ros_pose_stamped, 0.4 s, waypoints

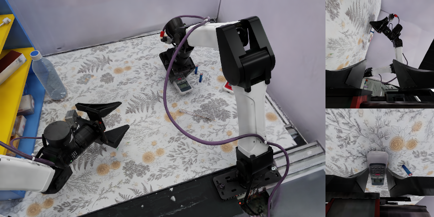R 445 -242 23, 36 6 -93, 15 -99 -1, 55. L 257 12 132, 62 -77 -17, 35 7 94, 83. Camera -137 3 702, 55 -17 -82, -31 -95 0
right_pose: {position: {x: 0.4454, y: -0.2425, z: 0.0233}, orientation: {x: -0.980, y: -0.071, z: -0.187, w: 0.017}}
right_gripper: {position: 0.0547}
left_pose: {position: {x: 0.2570, y: 0.0115, z: 0.1323}, orientation: {x: 0.670, y: 0.367, z: 0.115, w: 0.635}}
left_gripper: {position: 0.0834}

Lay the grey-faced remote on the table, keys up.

right_pose: {position: {x: 0.4387, y: -0.2475, z: 0.0189}, orientation: {x: -0.983, y: -0.068, z: -0.173, w: 0.010}}
right_gripper: {position: 0.0395}
left_pose: {position: {x: 0.2570, y: 0.0115, z: 0.1323}, orientation: {x: 0.671, y: 0.367, z: 0.115, w: 0.634}}
left_gripper: {position: 0.0838}
